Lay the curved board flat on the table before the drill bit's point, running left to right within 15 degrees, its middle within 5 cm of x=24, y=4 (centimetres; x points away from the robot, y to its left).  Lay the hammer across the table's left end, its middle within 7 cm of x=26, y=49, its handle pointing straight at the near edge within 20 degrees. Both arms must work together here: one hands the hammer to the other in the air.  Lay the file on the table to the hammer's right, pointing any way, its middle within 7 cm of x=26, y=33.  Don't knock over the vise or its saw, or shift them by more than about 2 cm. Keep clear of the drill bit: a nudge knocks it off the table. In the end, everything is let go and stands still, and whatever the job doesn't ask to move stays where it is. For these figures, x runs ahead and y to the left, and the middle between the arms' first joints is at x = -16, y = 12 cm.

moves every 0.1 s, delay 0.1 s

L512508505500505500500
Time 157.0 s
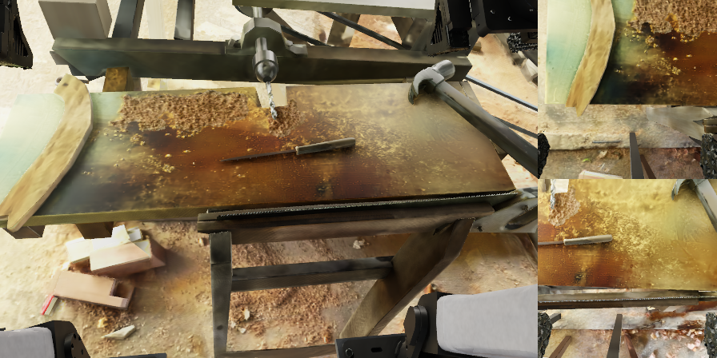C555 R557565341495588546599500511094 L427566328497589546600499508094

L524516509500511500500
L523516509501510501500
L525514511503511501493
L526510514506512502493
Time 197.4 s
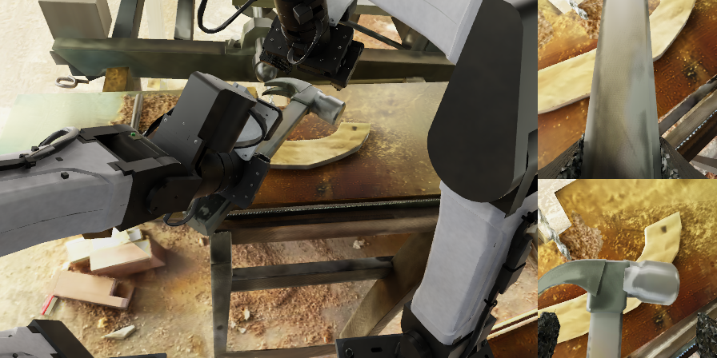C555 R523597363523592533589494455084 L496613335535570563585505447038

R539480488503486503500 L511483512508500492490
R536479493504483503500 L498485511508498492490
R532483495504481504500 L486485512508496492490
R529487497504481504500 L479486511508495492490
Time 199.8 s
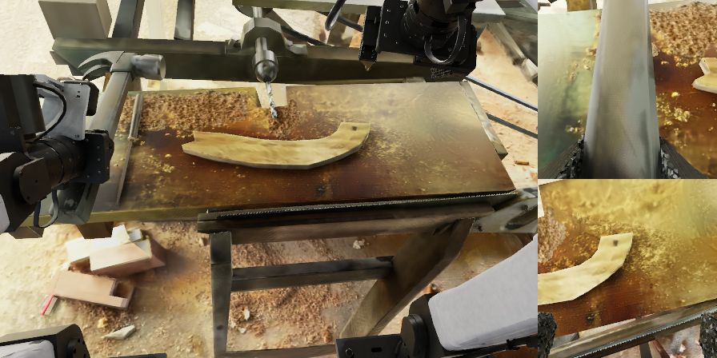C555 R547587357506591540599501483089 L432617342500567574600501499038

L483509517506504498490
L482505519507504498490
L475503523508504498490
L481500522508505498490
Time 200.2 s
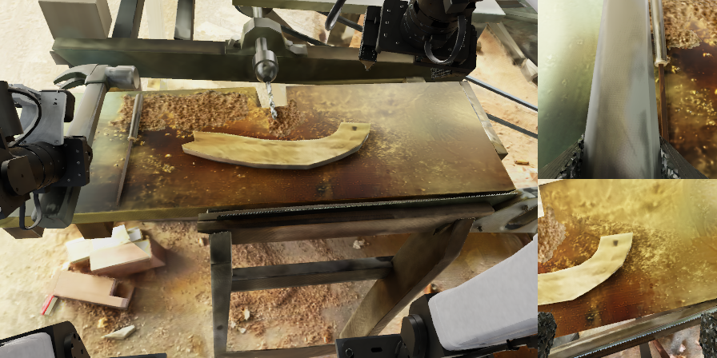C555 R547587357506591540599501483089 L422622343495570571600501507038

L479499524509504498490
L478498526510505498490
L473501528510504499490
L480499525510505499490
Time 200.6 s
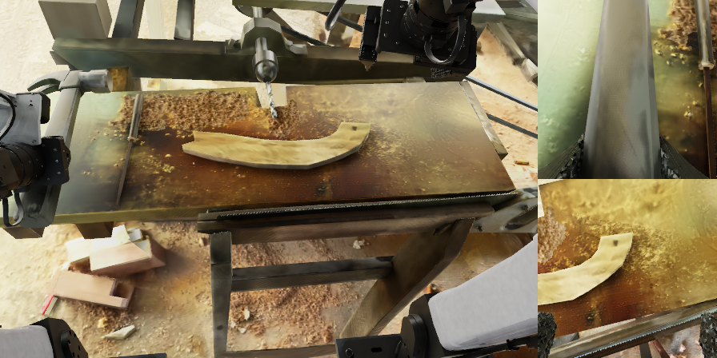C555 R547587357506591540599501483089 L412625345490570570599501513038

L483507522510506499490
L486515521510508498490
L485521522509509498490
L489518519508509498490
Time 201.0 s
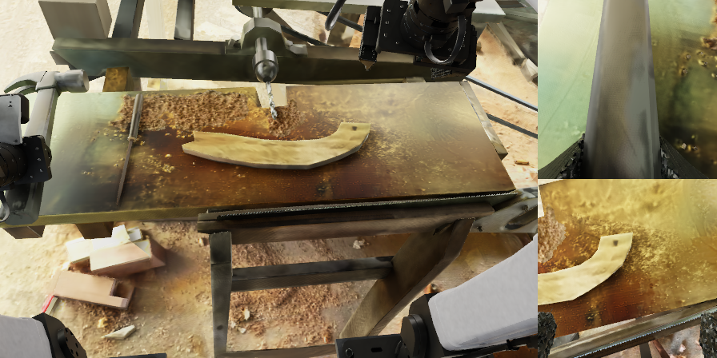C555 R547587357506591540599501483089 L403630347486570570598502519038

L495514517509510498490
L501509518511511499490
L503507519512512499490
L505507518512512498490
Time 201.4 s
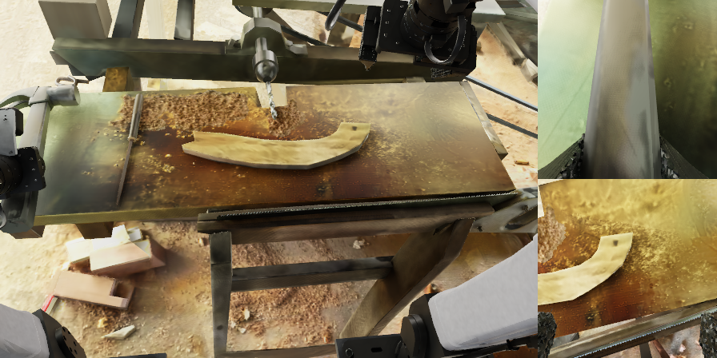C555 R547587357506591540599501483089 L398637347484571569598503521038

L507506516511513497490
L510505514510512497490
L512505513509512497490
L514506513509512496490
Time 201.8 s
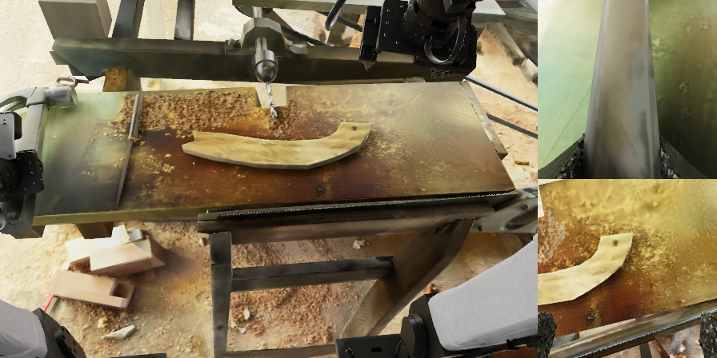C555 R547587357506591540599501483089 L396639348483570570598503521038

L514508513509512496490
L515510511509512496490
L515507510508512496490
L516506508507512495490
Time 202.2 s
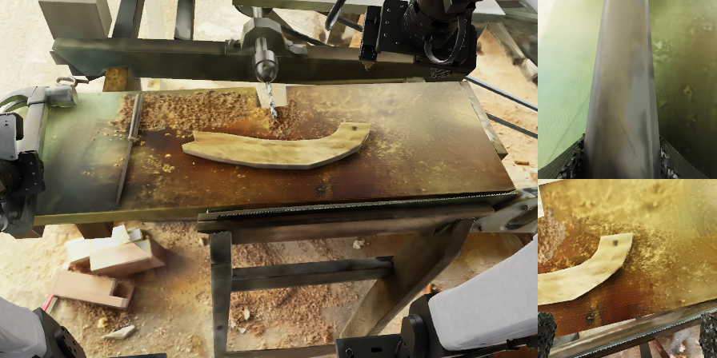C555 R547587357506591540599501483089 L395640350483568571598504520038

L517505507507512495490
L517505507507511495490
L517505507507511495490
L517505507507511495490
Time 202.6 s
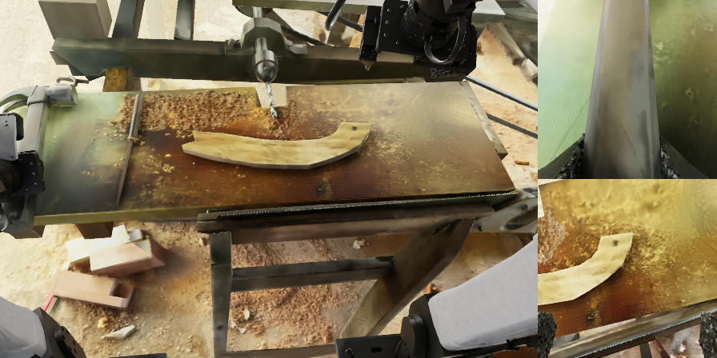C555 R547587357506591540599501483089 L395641350483567572598504519038

L517504506506511495490
L517502505505510495490
L517500504505509496490
L515500504504507496490
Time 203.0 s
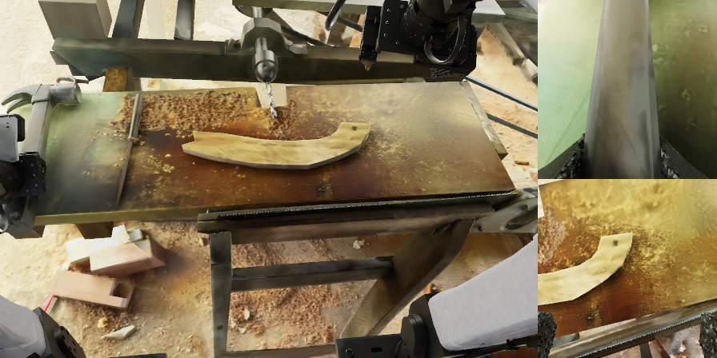C555 R547587357506591540599501483089 L396641351488566574599502515038

L513501503504506496490
L511501502503504497490
L509501501503503497490
L508502501502502497490
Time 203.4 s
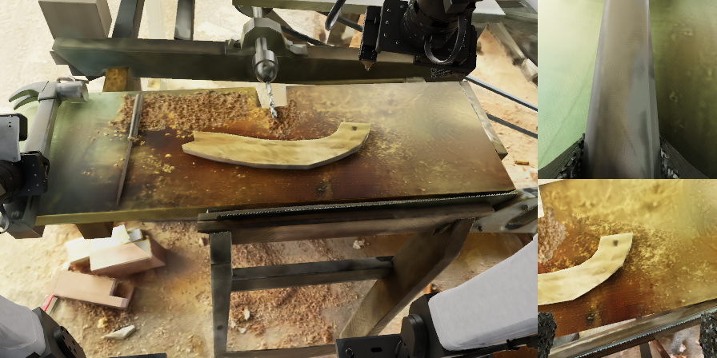C555 R547587357506591540599501483089 L398641352490565576599501512038

L506502500501502498490
L505502499
L503503499
L503503499
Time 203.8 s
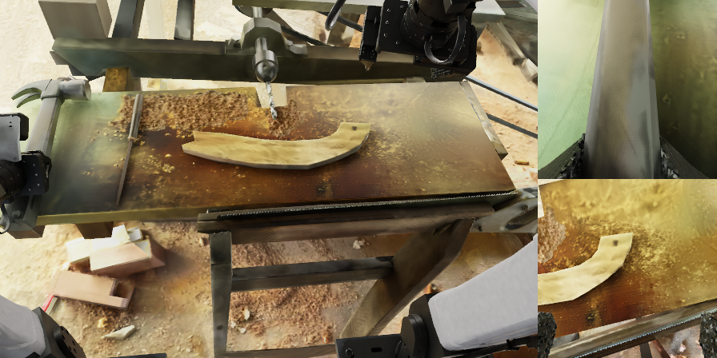C555 R547587357506591540599501483089 L398640352492564577599500511038

L503503499
L502503498
L502503498
L501503498
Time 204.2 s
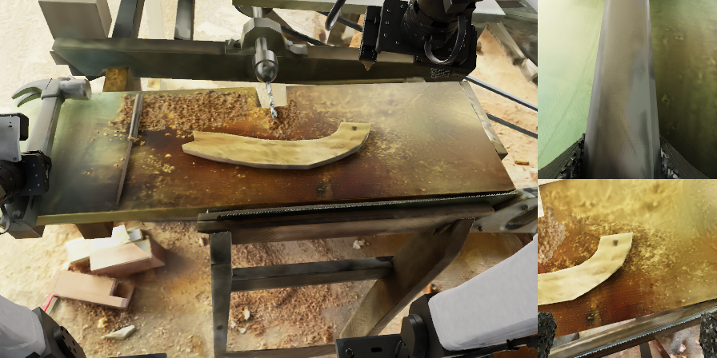C555 R547587357506591540599501483089 L398640352492563577599500510038

L501503498
L501503498
L501503498499499499529
L502503498499499499529
L501504498499499499526
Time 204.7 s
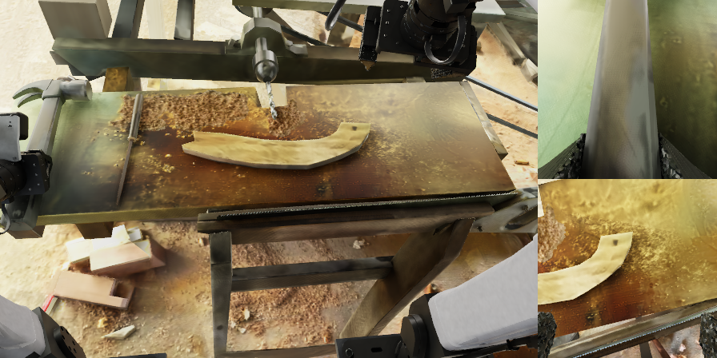C555 R547587357506591540599501483089 L398635356494554584600501507065

L501520486490496497500
L502527482486495495500
L502530481485495495500
L502529481485495495500
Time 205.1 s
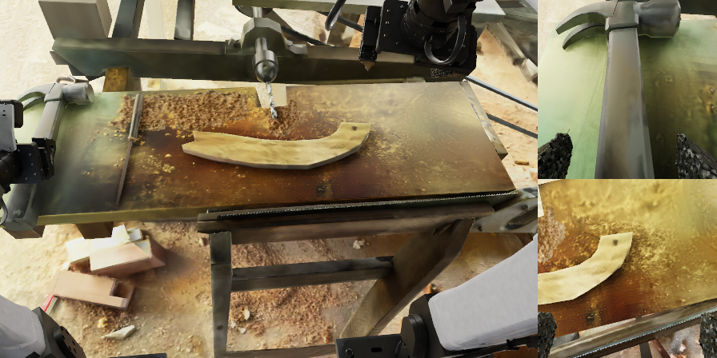C555 R547587357506591540599501483089 L398633357492552585600503507066

L503516478485495495500
L505501476486497494500
L507479473486498494507
L506458472487499496507
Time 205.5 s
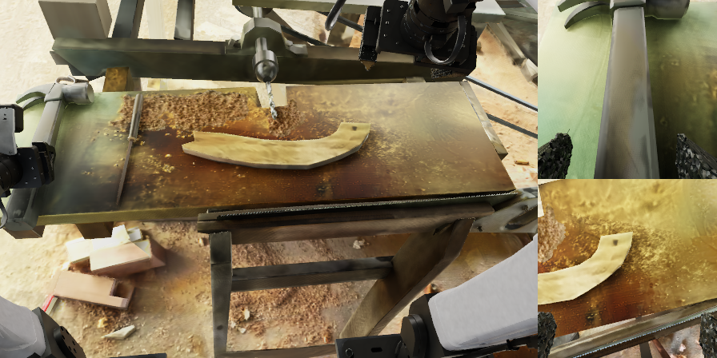C555 R547587357506591540599501483089 L399630353492558581600501509070

L505450469484500496509
L504451465480500495505
L506465460477500494506
L510477457475500493500
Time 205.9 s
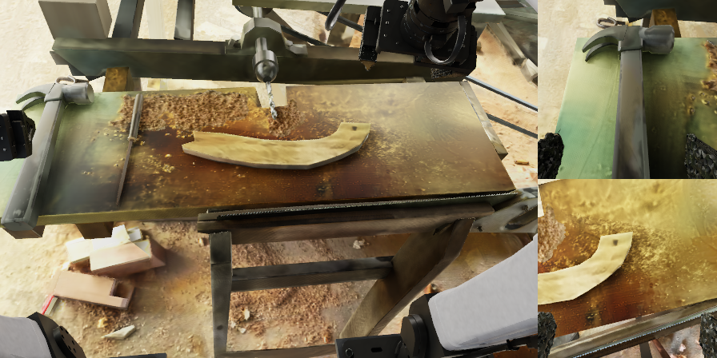C555 R547587357506591540599501483089 L397611351490561579599504510078

L512496462478500492500
L511505468482500493500
L510508474486500495500
L507504479490500497500
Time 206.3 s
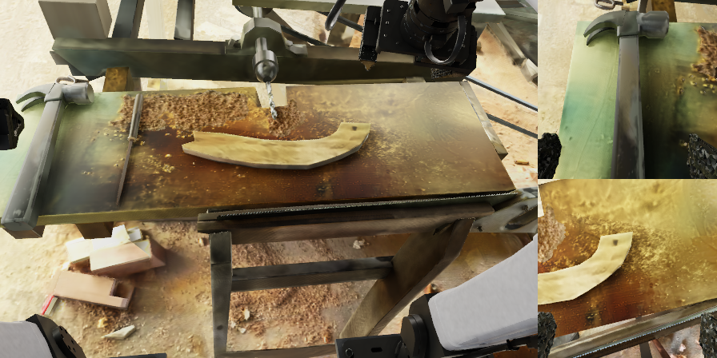C555 R547587357506591540599501483089 L399610345494572570600500509079

L504499483493500498500
L503497485494500499500
L503496487495500499500
L504499490496500498500
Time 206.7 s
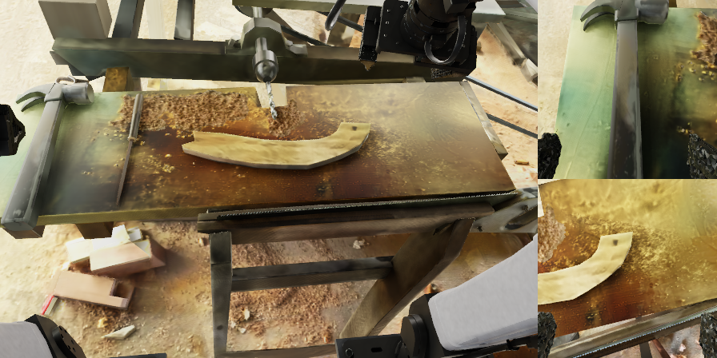C555 R547587357506591540599501483089 L399609343493573568600501509079

L505504491496500497500
L504507493496500497500
L503505495497500498500
L502503498
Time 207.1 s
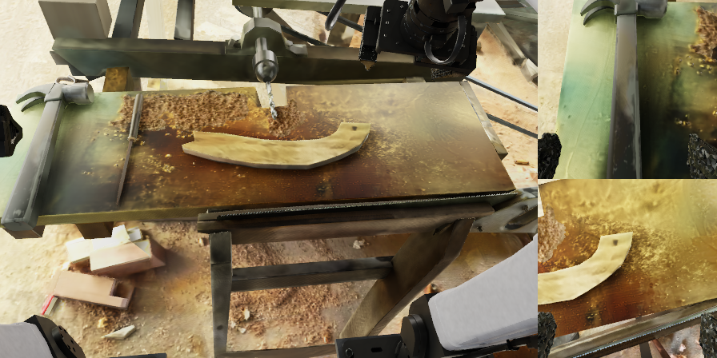C555 R547587357506591540598501483089 L400609341495575566600499509079

hold
hold
hold
hold
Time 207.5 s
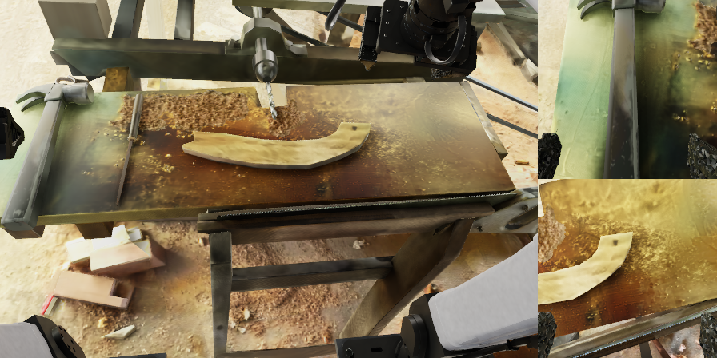C555 R547587357506591540598501483089 L400610341495576565600499509079

hold
hold
hold
hold
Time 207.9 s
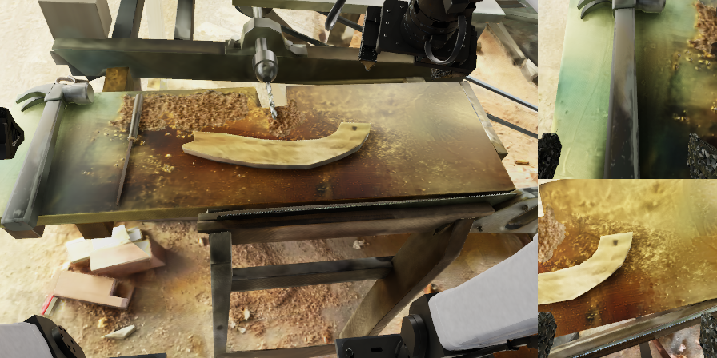C555 R547587357506591540598501483089 L400610341495576565600499509079

hold
hold
hold
hold
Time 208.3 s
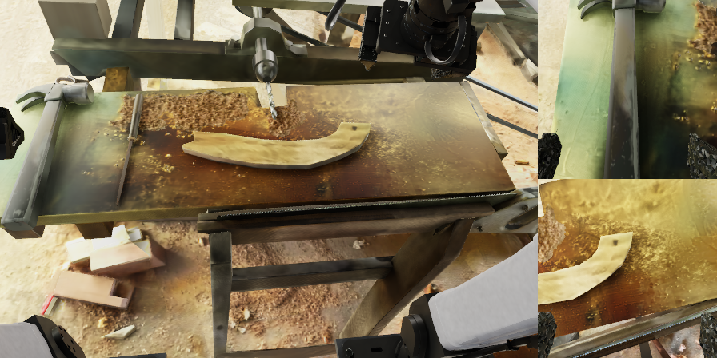C555 R547587357506591540598501483089 L400610341495576565600499509079

hold
hold
hold
hold
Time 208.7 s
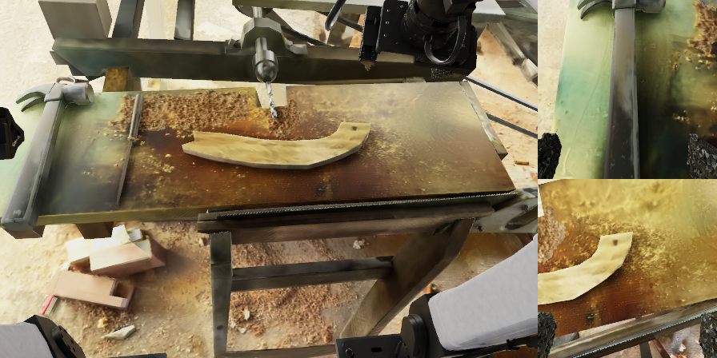C555 R547587357506591540598501483089 L400610341495576565600499509079

done
